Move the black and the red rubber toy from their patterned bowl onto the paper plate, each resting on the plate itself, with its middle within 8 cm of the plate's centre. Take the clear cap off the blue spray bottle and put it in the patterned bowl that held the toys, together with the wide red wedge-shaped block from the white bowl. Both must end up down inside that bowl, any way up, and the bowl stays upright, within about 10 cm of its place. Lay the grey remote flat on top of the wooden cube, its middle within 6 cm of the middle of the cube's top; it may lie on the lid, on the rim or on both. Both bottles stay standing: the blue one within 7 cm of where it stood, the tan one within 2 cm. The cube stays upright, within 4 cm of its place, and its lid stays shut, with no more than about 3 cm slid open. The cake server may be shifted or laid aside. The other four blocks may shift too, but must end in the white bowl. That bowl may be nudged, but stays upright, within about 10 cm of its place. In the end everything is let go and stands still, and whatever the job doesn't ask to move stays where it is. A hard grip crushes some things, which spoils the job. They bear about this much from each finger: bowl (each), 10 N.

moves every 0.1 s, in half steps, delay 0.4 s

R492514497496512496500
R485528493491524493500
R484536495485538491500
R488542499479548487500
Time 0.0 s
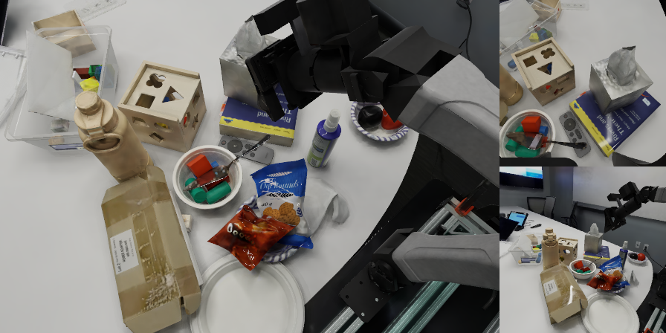C564 R509612342450565558575499566073

R502542504477558488500
R510540501475560486500
R514542497475560488500
R514542495473560488500
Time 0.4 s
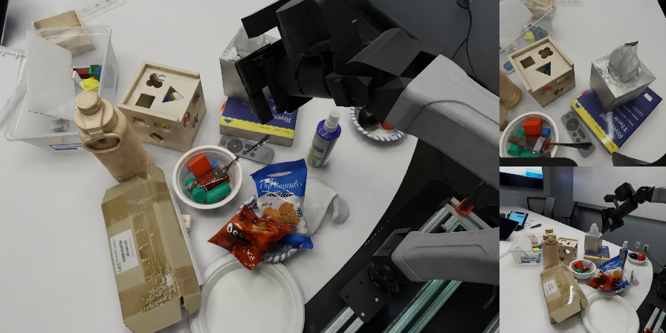C564 R505615341456567560580500559073

R513544491473560488500
R511544489471560488500
R511544487471558490500
R511544487471558492500
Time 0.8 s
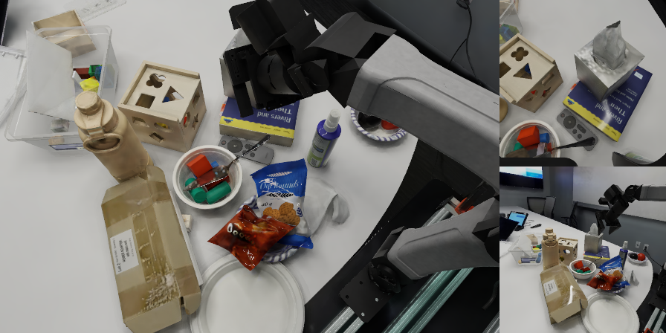C564 R503618342474575562593502536073

R511542485472558494467
R511542485472558496467
R511542485472558498480
R511542485472558498500
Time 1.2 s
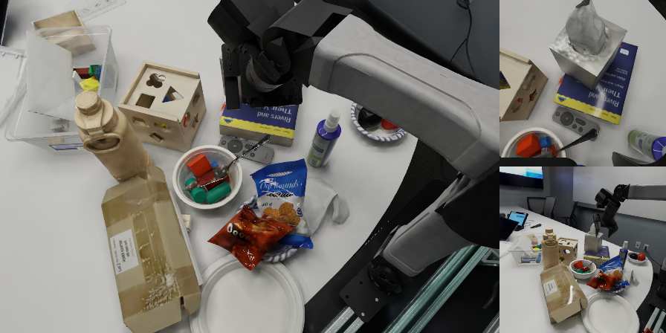C564 R502623343492582556599503510073

R509542485472558500500
R507542485470558502500
R505540486470558506500
R501538486470556508500
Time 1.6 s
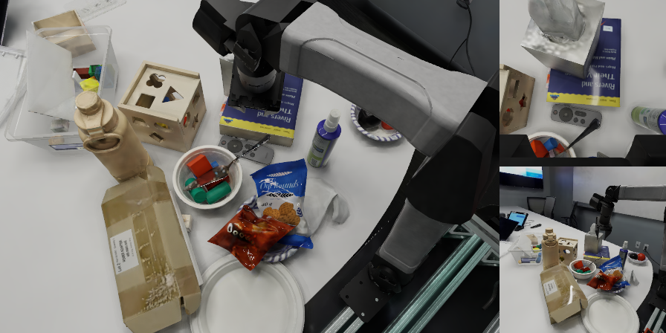C564 R500627342505588547599504484039

R497536486473556510500
R493534486475556510500
R491536487475558510500
R491536489475558510500
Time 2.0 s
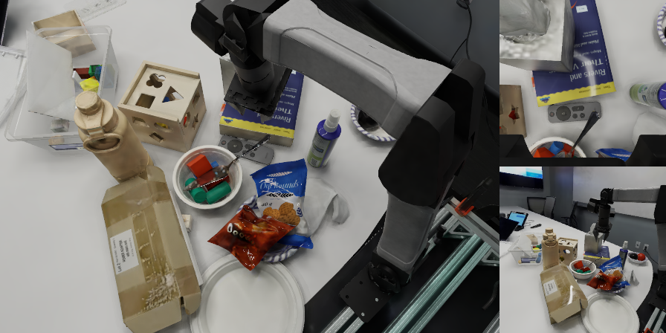C564 R500631342513593535590504457040

R497542488476546506500
R501542488478534502500
R503540488482522497500
R507542485481516493500
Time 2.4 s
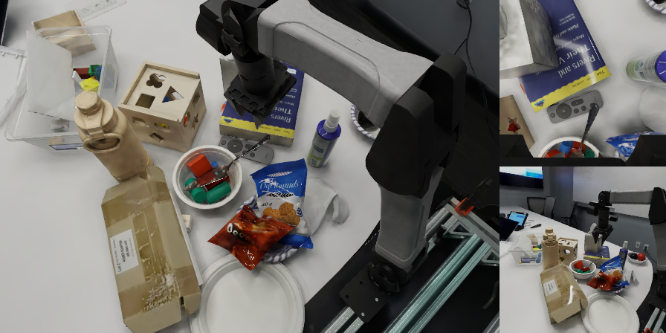C564 R498635342514596523576505435040

R511544485483512491500
R513544487483510491500
R515542487483510491500
R513540489483510491500
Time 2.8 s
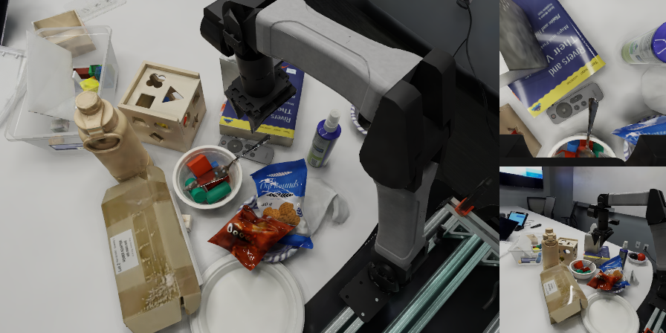C564 R497638342513598515565503424040

R513536487485508491500
R513530487487506493500
R513524487489504493500
R513522487489504493500
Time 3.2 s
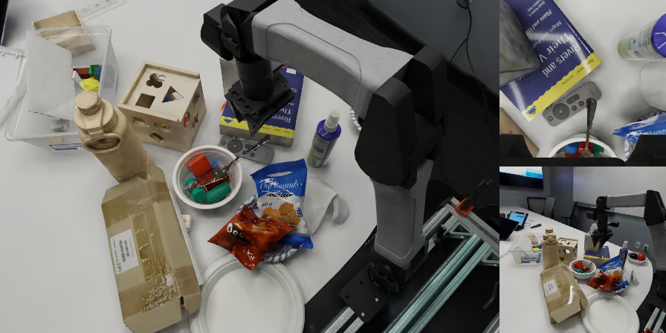C564 R497640342514598511562500421040

R513522487489504493500
R513522487489504493500
R513520489491502493500
R509516491494502494500
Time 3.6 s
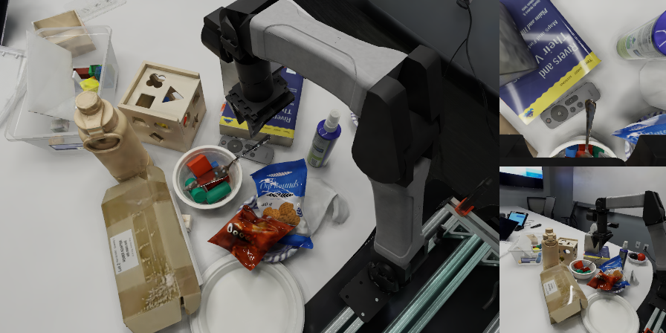C564 R497642342515598510561499421040

R504508496
hold
hold
hold
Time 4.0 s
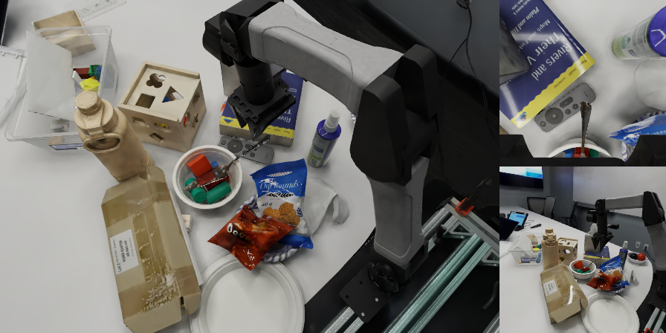C564 R498644340518598506560495420040

R496520498494504496500
R492542495487510491500
R492540497489510493500
R492538499489508493500
R496524498494504496500
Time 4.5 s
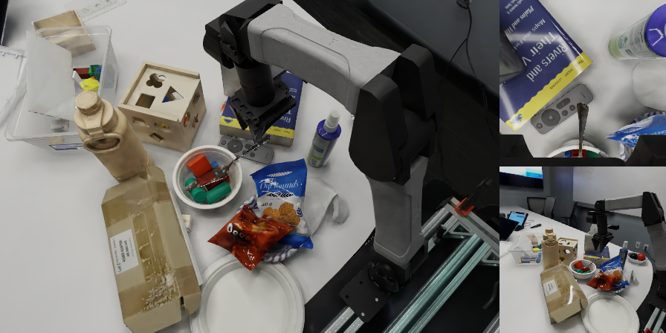C564 R498645340519598505559493419040

R498524500494502496500
R496518502
R498518502496502498500
R498516502496502498500
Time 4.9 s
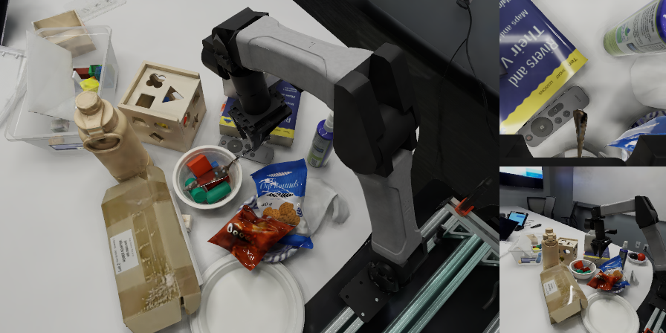C564 R498653339524597497555484418040

R498516502
R498516502496502498500
R498514502
R498516504496502498500
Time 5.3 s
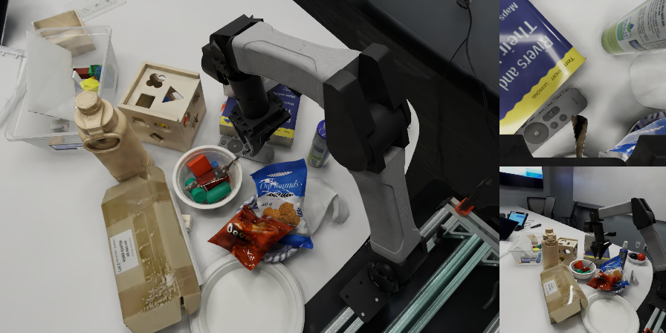C564 R499657338527596493553479418040

R498514504
R498510504
R496502504
R494498504
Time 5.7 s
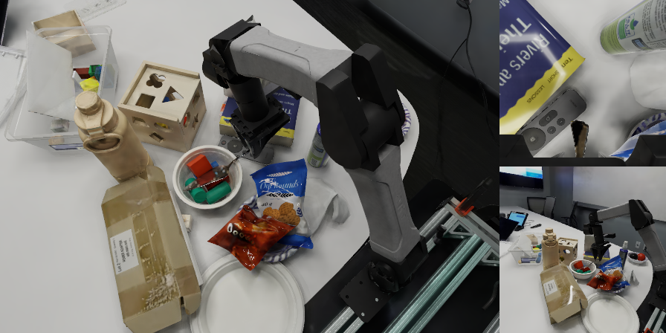C564 R499659338528595490552476418040

R494496504
R494498504
R494498504
R494498504
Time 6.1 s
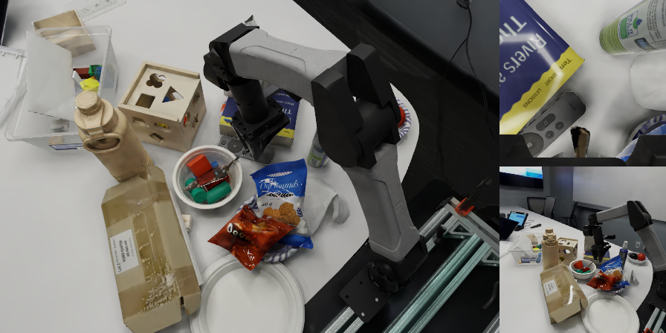C564 R500661338529595489551474418040

R494498504
R496498504
R496498504
R496498502
R498496502
R498496502
R498496502
R498496502
hold
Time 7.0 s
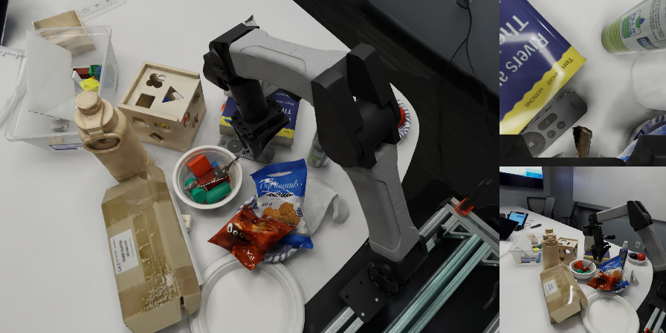C564 R499661338529595489552475418040

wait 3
R502500498500500500460
R502500498500498500460
R502500498500500500474
R502500498500500500491
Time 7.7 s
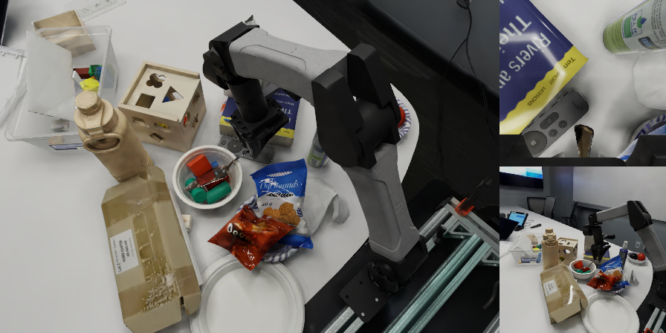C564 R499661339528595490552476418040

R502500498500500500491
R502500498500498500491
R502482498504498502491
R502464498508498505491
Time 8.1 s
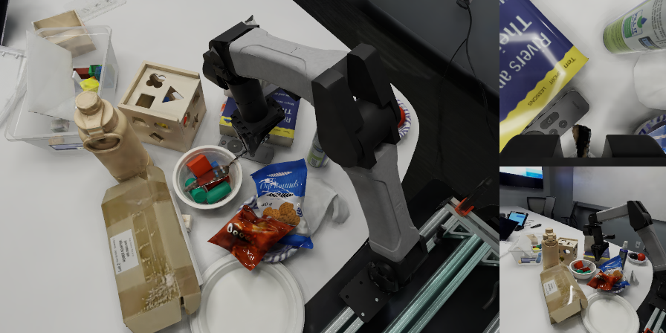C564 R499661339528595490552476418009

R502434500517494511491
R502410502523492516491
R507396508527488518491
R515398509527484518491
R531412510523474514491
R543424509519466509491
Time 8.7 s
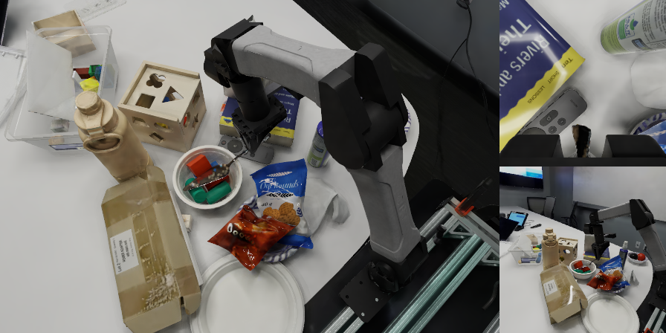C564 R499657338526596493552480417010

R559432514515458507491
R567438519514454505491
R573440519512450503491
R571442517510446503491
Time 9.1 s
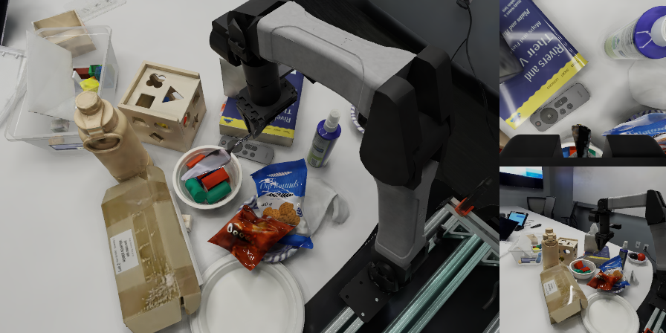C564 R501641339515599506560496420009

R569444515508444505491
R569444515509442507491
R569444513507440510491
R567442513507438512491
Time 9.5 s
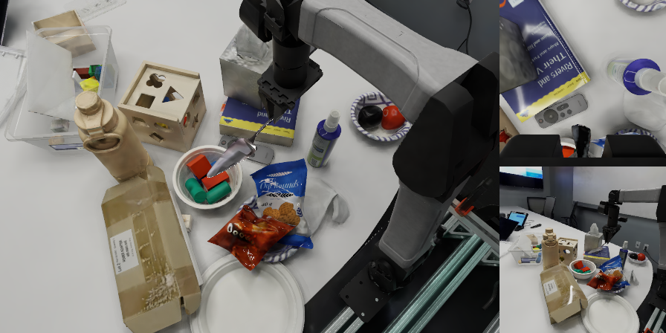C564 R511631342509599515573504432009

R569448513507436512491
R573454509505434512491
R575470507503432512491
R575482511503432512491
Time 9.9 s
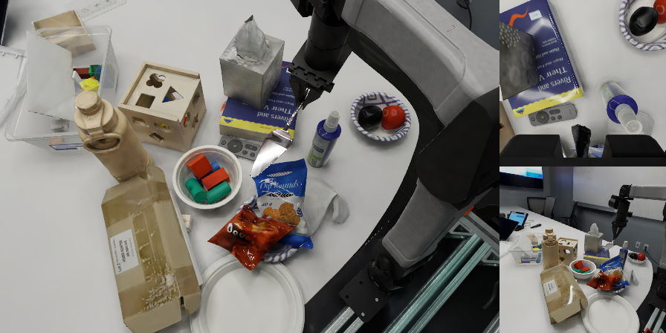C564 R524624346502598519587508451009

R567500519501434512491
R560512530499436510491
R547532541497438510491
R539550547495442508491
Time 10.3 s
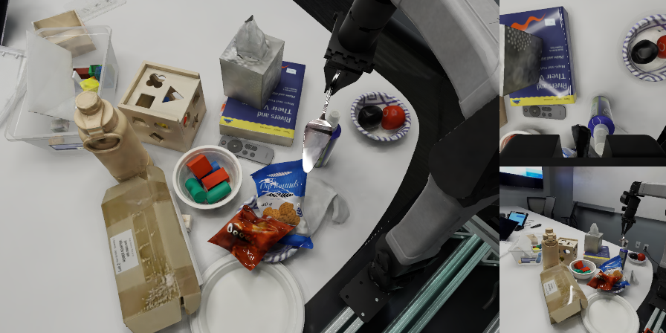C564 R537620350491598519596514474009

R529564544495446508491
R521566547499448508491
R509572541503452508491
R503578538505454508491
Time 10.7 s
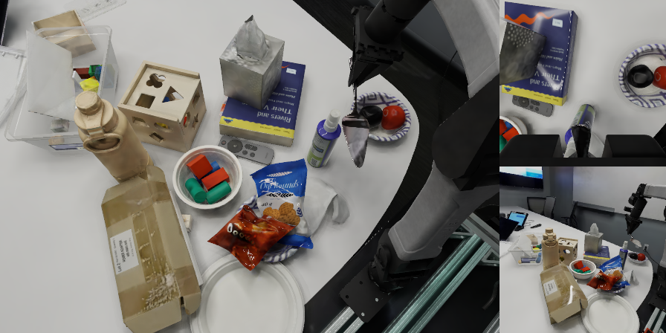C564 R547622355482597515598519499009

R494586528505456508491
R489594519502460506491
R485600513502462504491
R481598511504464504491
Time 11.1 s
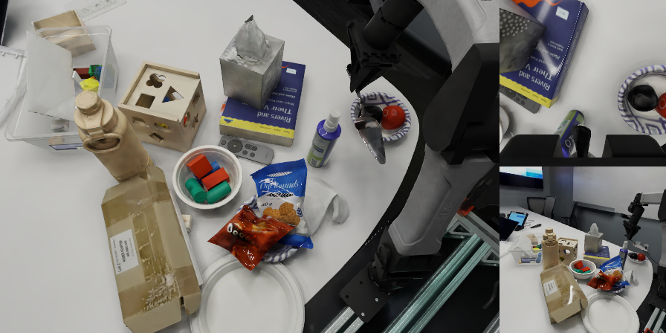C564 R551633361476597507595522520009

R475596510504466504491
R470596508506468504491
R477570510506476504491
R481564509504482504491
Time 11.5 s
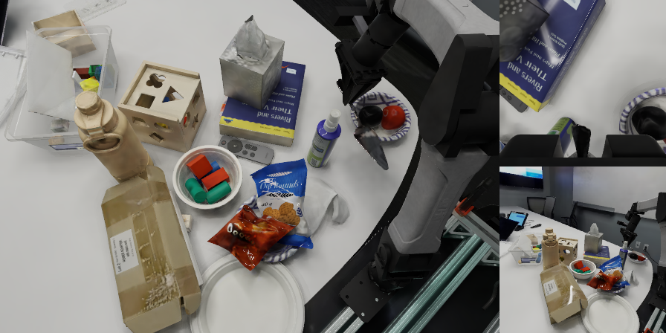C564 R551646362473596502590525536009

R485556511504486504491
R486560507504486502491
R486552501500488502491
R488546501500490502491
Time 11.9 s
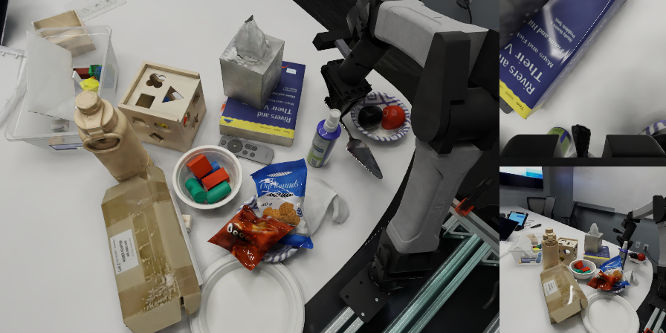C564 R548658361471596499584526547009

R490540503500492502491
R492538501500494500491
R492538497498494500491
R492536497496494500491
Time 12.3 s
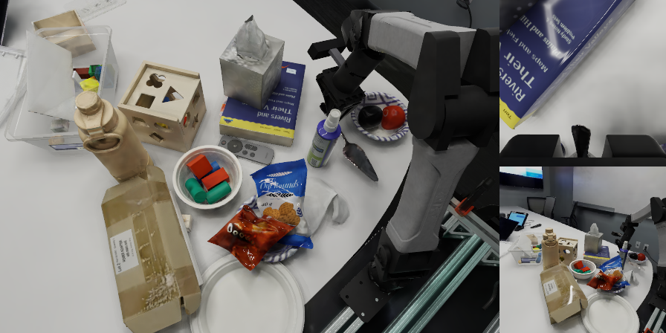C564 R547665362471596500582525551009

R492534497496494500491
R492534495496494500491
R492530495
R493524492
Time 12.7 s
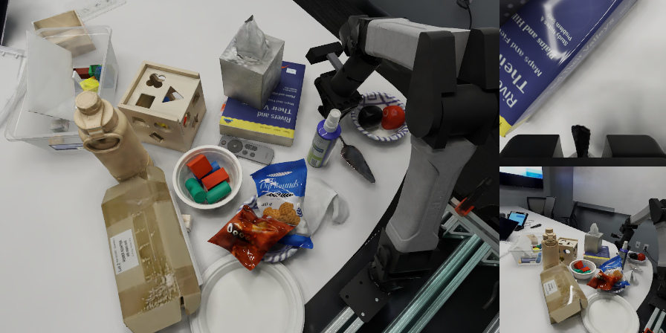C564 R547669362470596501581525553009

R493520492
R493516492
R493516490
R493514490
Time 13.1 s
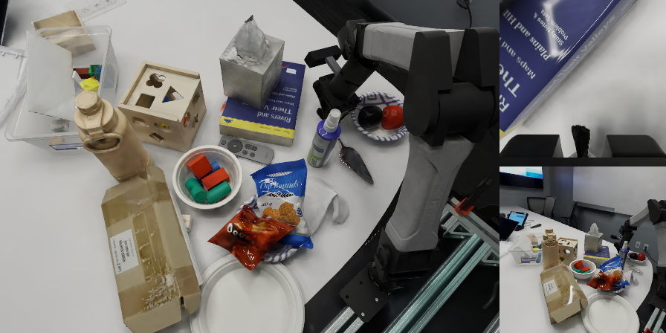C564 R547671363470596501581525553009

R493514492
R496508494
R498504496
hold
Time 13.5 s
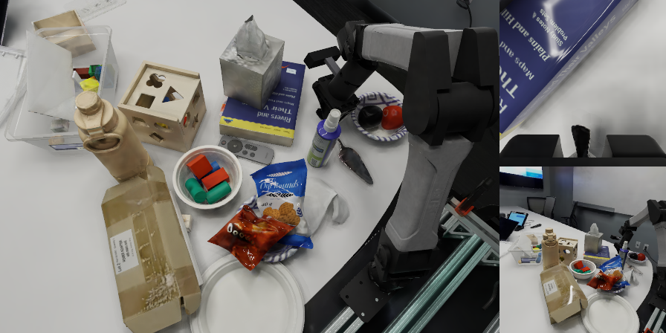C564 R547672363470596500581525554009

hold
hold
hold
R500498502502500500521
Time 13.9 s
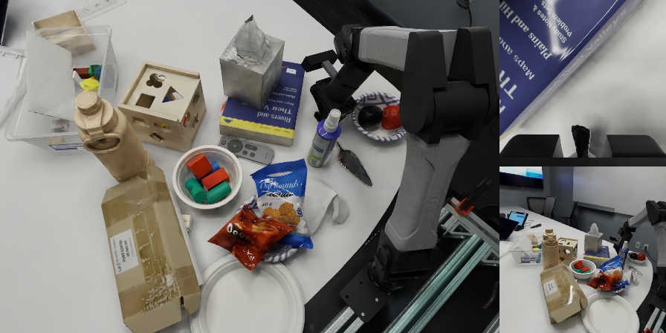C564 R546674362470595498580526554009

R500498502502500500521
R500498502502500500520
R500496502
R500496504
R500496504
R500496504
R500496504
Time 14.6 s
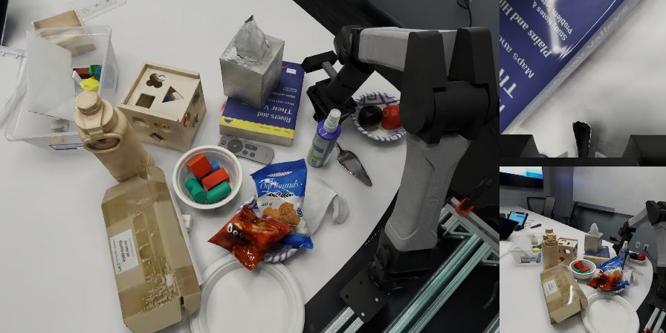C564 R546674361470595498580526554031

R500468504
R500440504500502500500
R499416518500508500500
R498400534504516498500
R498410552502528496500
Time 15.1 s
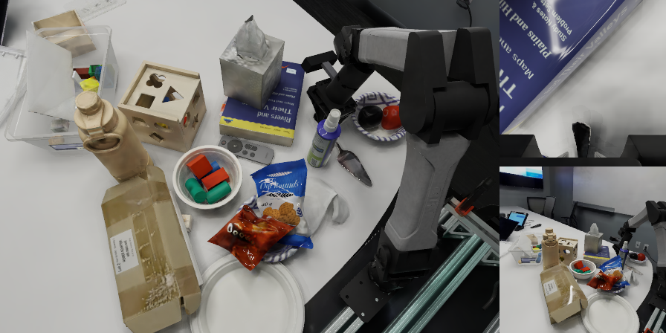C564 R546674361470595498580526554030

R500428558496540494500
R506452562491550493500
R512482557485558491500
R518502535481562491500
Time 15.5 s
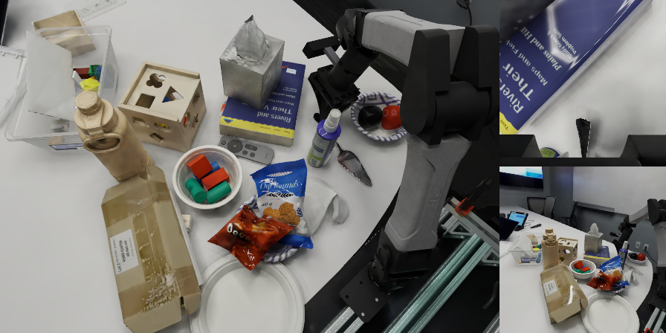C564 R545664366470595501581525553030

R524502524483564491500
R535496508487566491538
R540492499493568488538
R543490489497568488525
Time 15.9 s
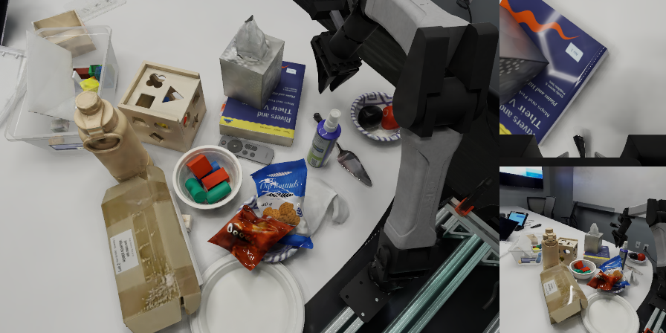C564 R543654379471595511590523537030

R547482481503566488500
R545470487511566487500
R546464497515566487500
R544468505515566487500
